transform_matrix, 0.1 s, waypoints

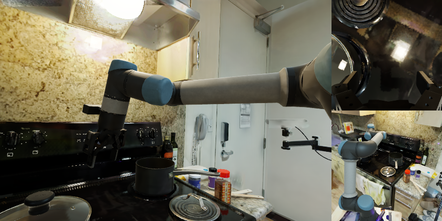R 588 440 248, 22 10 -97, 45 -89 1, 78. Camera 61 598 400, 80 -59 2, -59 -80 4
matrix: 0.868 0.448 0.215 0.588 0.438 -0.894 0.097 0.440 0.236 0.010 -0.972 0.248; gripper: 0.078

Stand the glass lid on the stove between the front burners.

matrix: 0.829 0.514 0.220 0.527 0.499 -0.857 0.125 0.543 0.253 0.006 -0.968 0.255
